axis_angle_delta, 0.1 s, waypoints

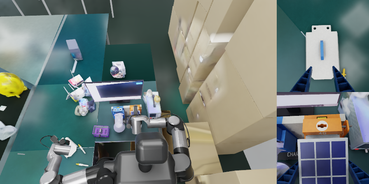R 455 35 222, 60 2 -80, 2 -100 0, 84. L 245 655 155, 32 38 -87, 77 -64 0, 37. Camera -94 36 1450, 55 -3 -83, -5 -100 0

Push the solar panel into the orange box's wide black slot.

right position: 0.0 -0.1 0.0; rotation: -0.35 0.27 0.90 0.7; gripper: 6.9
left position: 0.0 0.0 0.0; rotation: 0.95 0.17 0.24 0.2; gripper: 3.6
